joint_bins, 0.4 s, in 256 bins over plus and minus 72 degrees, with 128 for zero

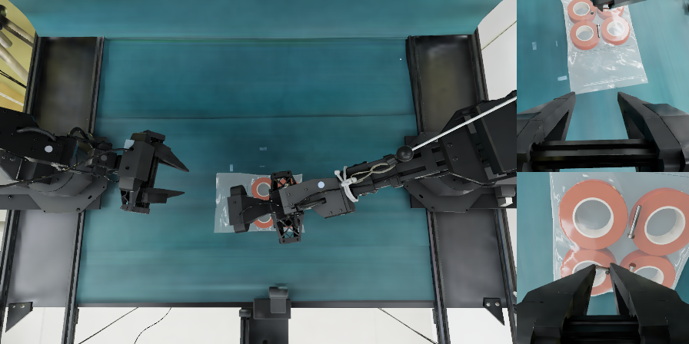R joints 14 20 12 0 57 7, -96 -65 36, 0 0 -100, 99 11 0, 13. L joints -8 -31 57 -1 15 0, -47 150 159, -11 -74 -67, -99 15 0, 41. Camera -155 -6 781, 20 0 -98, 0 -100 0

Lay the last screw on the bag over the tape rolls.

128 128 128 128 128 128 95 128 128 128 128 128 128 153
